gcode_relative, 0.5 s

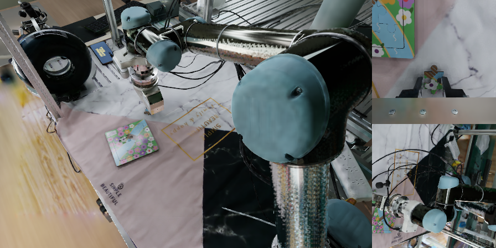R 659 106 12, 0 0 -100, 99 -15 0, 29. Camera 128 376 696, 46 -39 -80, -63 -78 3

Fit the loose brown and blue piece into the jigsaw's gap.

G91 G1 X-0.9 Y0.4 Z2.9 A0.0 B0.2 C0.0 S22.2
